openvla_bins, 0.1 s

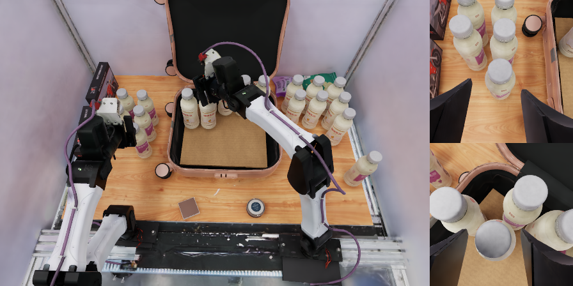R -30 -182 935, -51 -37 78, 81 -51 29, 59. L -291 -45 866, 4 -59 81, 100 3 -3, 57. Camera 961, -2 -51 -86

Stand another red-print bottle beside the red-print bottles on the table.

128 128 128 128 128 128 171 128 128 128 128 128 128 166
